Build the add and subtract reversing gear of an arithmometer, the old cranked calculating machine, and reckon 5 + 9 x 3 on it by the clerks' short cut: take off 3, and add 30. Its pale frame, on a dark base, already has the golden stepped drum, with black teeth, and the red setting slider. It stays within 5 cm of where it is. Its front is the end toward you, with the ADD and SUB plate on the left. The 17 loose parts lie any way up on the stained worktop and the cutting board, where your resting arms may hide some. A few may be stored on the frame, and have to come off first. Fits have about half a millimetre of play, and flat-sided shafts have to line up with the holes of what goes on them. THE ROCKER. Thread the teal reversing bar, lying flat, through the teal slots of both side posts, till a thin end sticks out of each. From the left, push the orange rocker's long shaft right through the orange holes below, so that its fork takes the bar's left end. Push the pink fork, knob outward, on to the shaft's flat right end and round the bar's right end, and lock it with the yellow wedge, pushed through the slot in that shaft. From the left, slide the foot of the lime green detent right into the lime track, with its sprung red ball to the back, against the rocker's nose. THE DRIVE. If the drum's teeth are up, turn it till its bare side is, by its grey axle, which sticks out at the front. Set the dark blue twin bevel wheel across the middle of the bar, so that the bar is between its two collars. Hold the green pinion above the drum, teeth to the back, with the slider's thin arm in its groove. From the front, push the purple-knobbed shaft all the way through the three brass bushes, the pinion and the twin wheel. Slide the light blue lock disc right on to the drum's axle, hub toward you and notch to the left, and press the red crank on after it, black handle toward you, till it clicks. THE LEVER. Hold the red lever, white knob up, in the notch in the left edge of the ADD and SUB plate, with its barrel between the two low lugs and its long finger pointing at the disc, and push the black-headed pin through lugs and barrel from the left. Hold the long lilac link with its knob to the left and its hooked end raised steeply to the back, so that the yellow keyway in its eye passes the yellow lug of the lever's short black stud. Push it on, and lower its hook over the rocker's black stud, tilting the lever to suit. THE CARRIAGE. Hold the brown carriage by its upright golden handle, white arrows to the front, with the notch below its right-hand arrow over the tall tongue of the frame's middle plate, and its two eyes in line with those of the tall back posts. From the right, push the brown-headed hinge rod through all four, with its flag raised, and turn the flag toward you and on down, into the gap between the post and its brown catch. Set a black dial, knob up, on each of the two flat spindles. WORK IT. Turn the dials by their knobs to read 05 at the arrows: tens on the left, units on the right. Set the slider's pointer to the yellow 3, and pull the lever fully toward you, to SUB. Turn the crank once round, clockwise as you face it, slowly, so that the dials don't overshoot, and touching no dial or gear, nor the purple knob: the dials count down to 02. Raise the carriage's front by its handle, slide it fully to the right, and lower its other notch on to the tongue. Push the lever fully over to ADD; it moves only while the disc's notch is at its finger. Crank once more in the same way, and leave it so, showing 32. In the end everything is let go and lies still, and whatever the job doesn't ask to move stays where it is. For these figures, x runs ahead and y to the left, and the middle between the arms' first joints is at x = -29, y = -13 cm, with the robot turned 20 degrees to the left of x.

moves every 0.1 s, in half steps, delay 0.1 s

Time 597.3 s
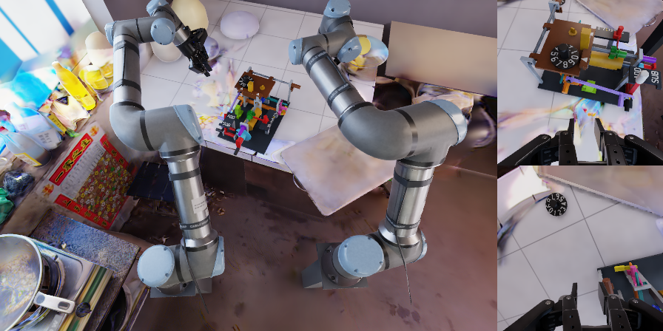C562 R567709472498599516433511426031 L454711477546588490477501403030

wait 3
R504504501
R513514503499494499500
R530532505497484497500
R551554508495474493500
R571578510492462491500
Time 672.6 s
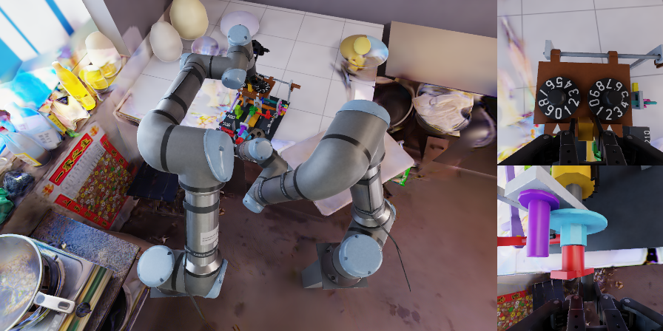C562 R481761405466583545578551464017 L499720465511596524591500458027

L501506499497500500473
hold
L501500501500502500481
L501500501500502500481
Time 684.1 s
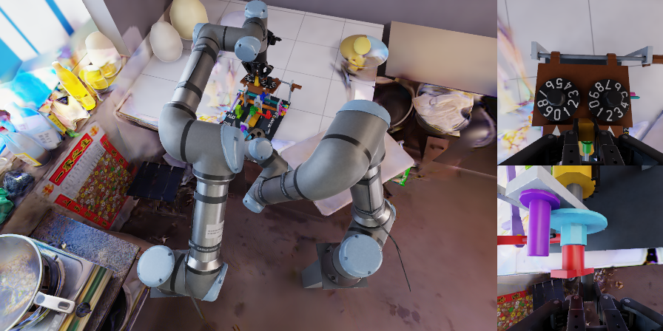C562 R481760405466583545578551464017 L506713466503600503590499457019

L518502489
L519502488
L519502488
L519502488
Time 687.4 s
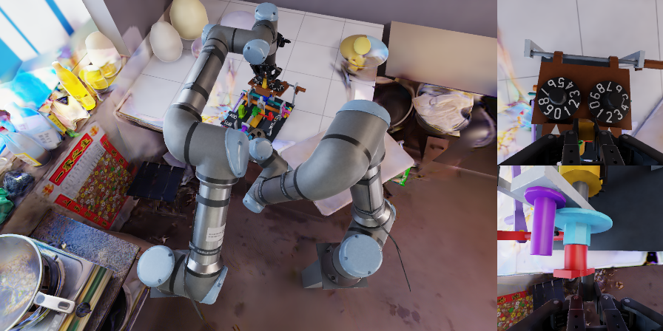C562 R481760405466583545578551464017 L515713463503600504590499457019

L537506474
L535506475
L534506477
L534506477
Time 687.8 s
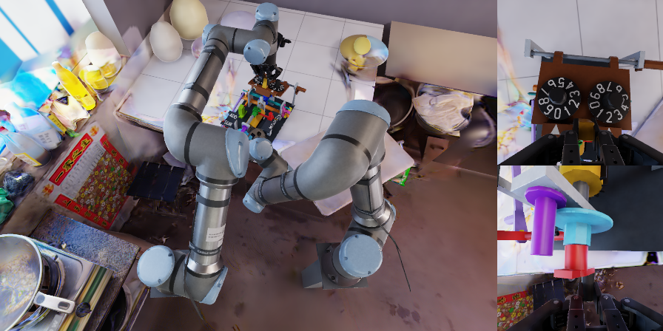C562 R481760405466583545578552464017 L515712462502600504590500457019

L534506477
L534506477
L535506475
L535506475
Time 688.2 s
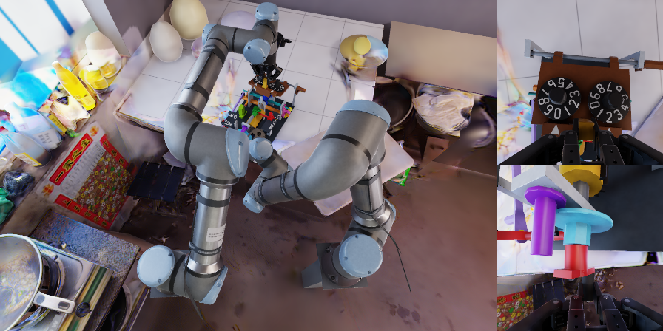C562 R481760405466583545578551464017 L515712462502600504590500457019

L535506475
L534506477
L535506475
L535506475
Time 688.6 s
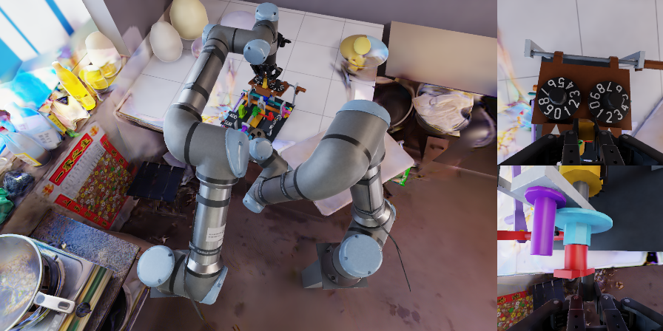C562 R481760405466583545578551464017 L515713462502600504590500457019

L535506475
L535506475
L500500500500500500490
hold
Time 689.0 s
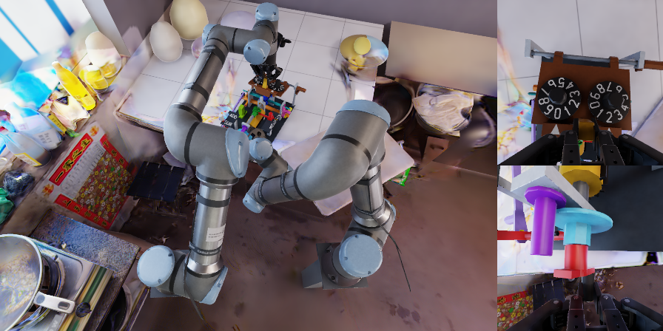C562 R481760405466583545578551464017 L515712462502600504590500457019

L499500501
L497500503
hold
L489502506
L481504510
L472504513
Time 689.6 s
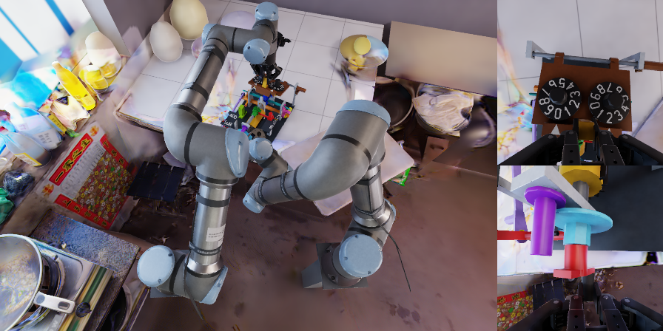C562 R481760405466583545578551464017 L515712463503600504590500457019

L474504514
L477504511
L478504510
L479504508
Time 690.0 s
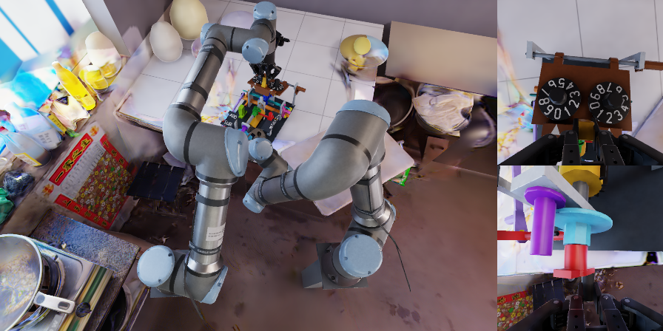C562 R481760405466583545578551464017 L514712463503600504590499456019

L482504508
L483504507
L483502507
L483502507
L483506504504500501490
L483510504507502501490
L483512501510502498490
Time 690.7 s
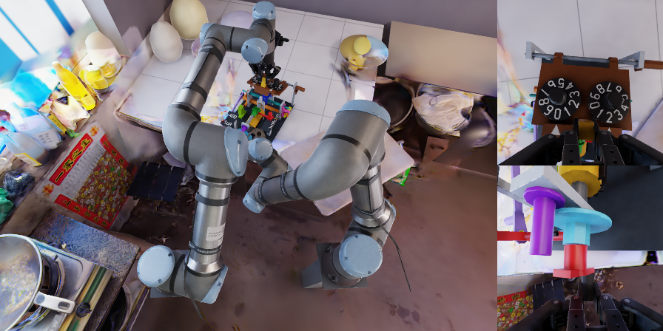C562 R481760405466583545578551464017 L513712464504600504590499456019

L482514500513504498490
L482516500514504496490
L482516500514504496490
L483518498514504496490
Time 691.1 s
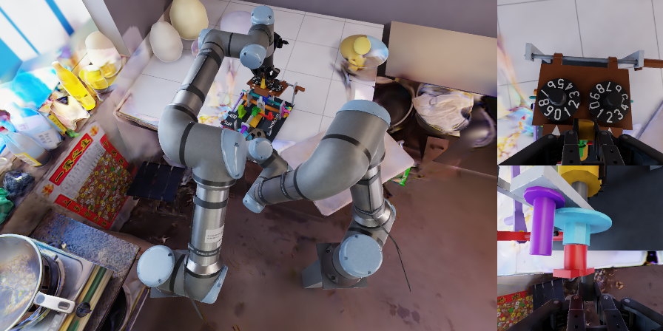C562 R481760405466583545578551464017 L513713463505599509589499454019

L483518498514504496490
L483514501510502498514
L485510502507500498508
L485508502503500500508
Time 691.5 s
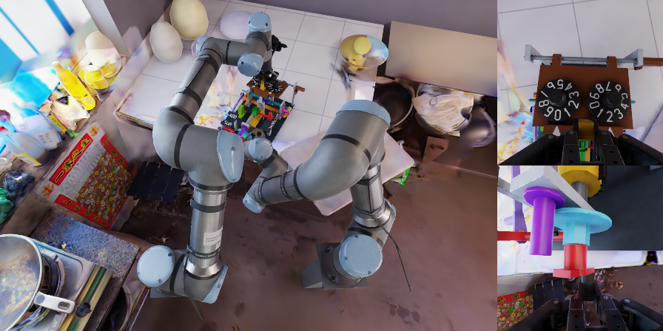C562 R481760405466583545578551464017 L513715462508599514588500452019

L486506504501498501508
L490506502
L494504500
L493504502
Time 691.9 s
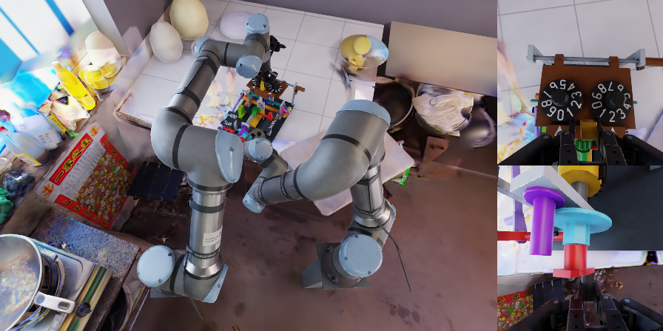C562 R481760405466583545578551464017 L512715463508598515588500452027

L493506502
L493506502
L493506502
L493506502
L493504502
L493494499
L491482498
L491470495
L490460494
L500500500
L500500500
L501508501
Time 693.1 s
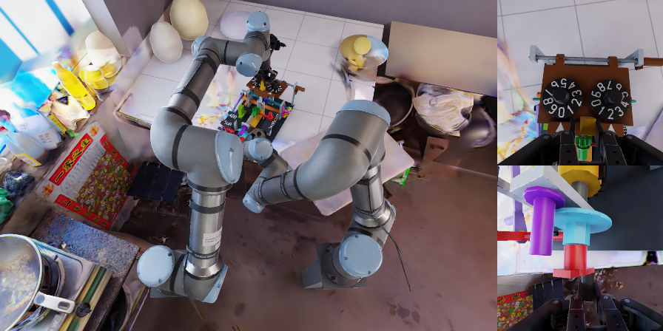C562 R481760405466583545578551464017 L511713462507599515588501453027

L501510501
L501510501
L500510500
L500510500
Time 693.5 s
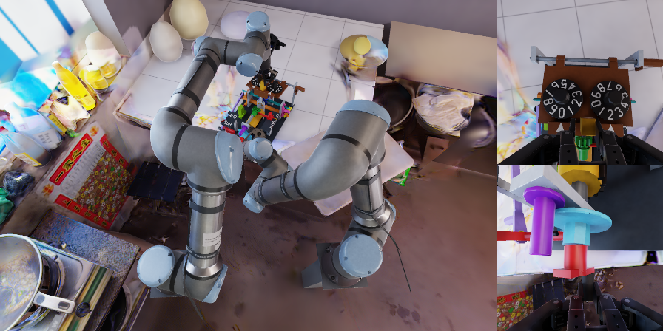C562 R481760405466583545578551464017 L511713462507598516588501453027

L499510499
L500508497
L500504497
hold
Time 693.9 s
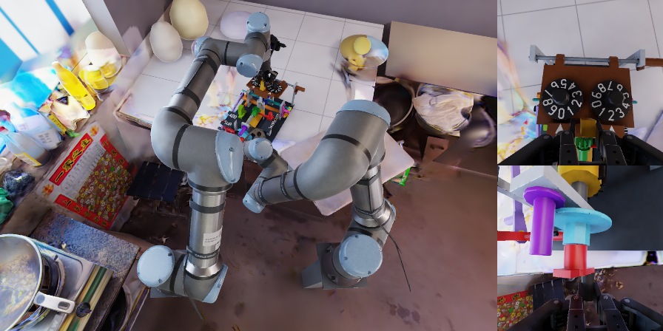C562 R481760405466583545578551464017 L511714462507599515588501453027

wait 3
L503494500501502499500
L504492498
L506490500500504497500
L507486498
L504480498
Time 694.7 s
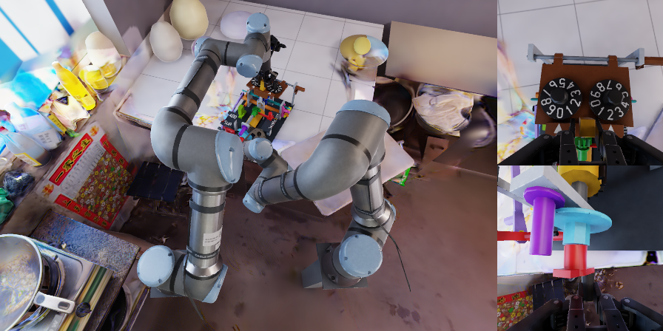C562 R481760405466583545578551464017 L512714462508599515588500452027

L501472499
L500466497
L497462497
L497460497
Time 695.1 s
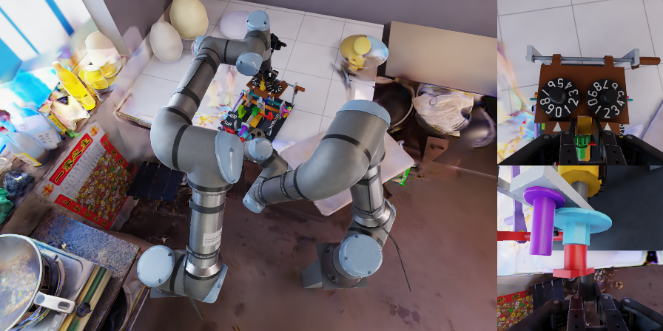C562 R481760405466583545578551464017 L512712461508599514587500451027

L497458497
L497458497
L496458496
L496458496
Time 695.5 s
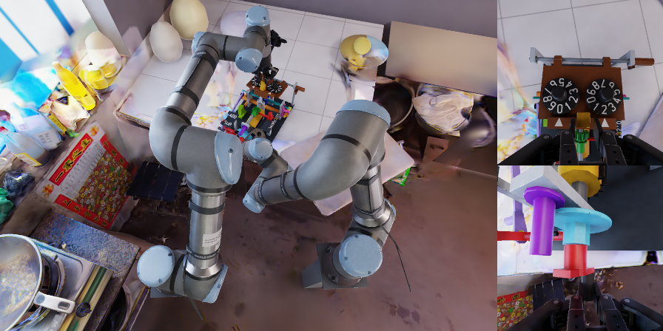C562 R481760405466583545578551464017 L512708461508599514587500451027

L496458496
L497468497
L499476499
L494488510503502497500
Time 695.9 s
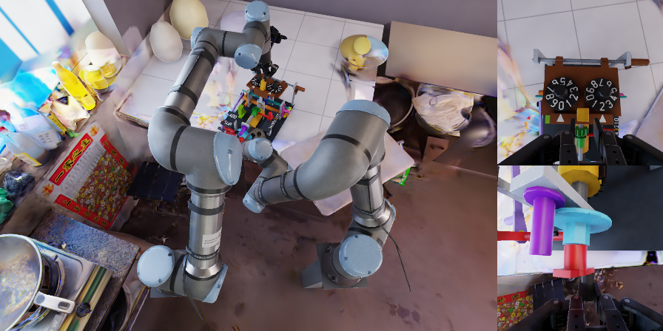C562 R481760405466583545578551464017 L511704460508599514587500451027

L490496520502502494500
L486500528504502493500
L484504534505502491500
L488506529504502493500
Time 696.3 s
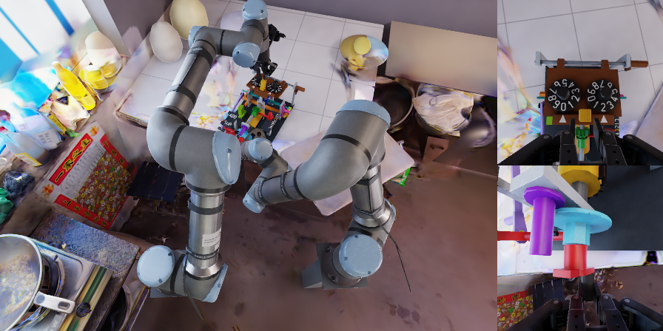C562 R481760405466583545578551464017 L511703462510598515587498451027

L488508529504502493500
L486510528501502493500
L487510526501502493500
L487510526501502493500
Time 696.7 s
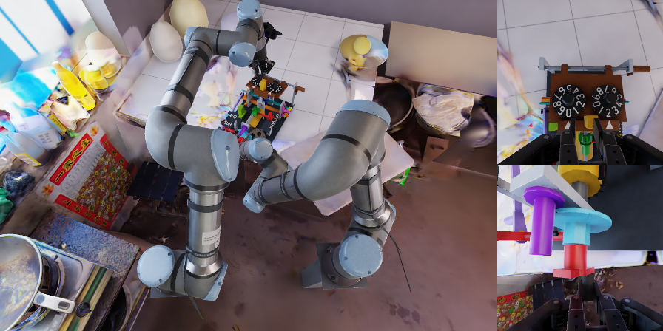C562 R481760405466583545578551464017 L509703465513598517587497450027

L487508526502502494500
L489508525
L490506523502500494500
L491506522
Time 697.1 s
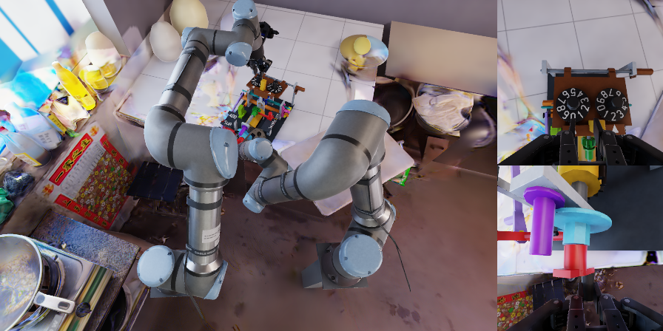C562 R481760405466583545578551464017 L508704468516597517586494449027

L491506519
L493506517
L493504517503500497500
L494504516
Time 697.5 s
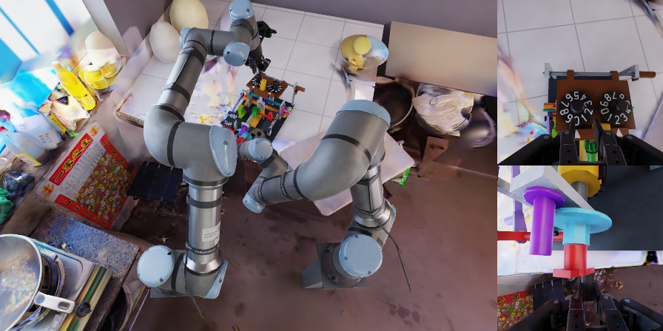C562 R481760405466583545578551464017 L507705470518597517586493449027

L494504516
L495504512501502496500
L495504512
L496502510
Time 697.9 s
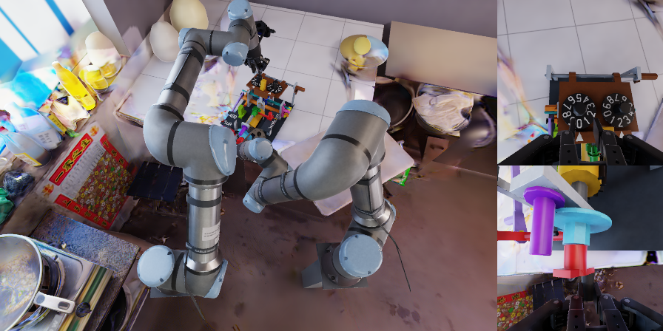C562 R481760405466583545578551464017 L506705471519597518586492449027

L496502510
L496502510
L496504510
L495504509
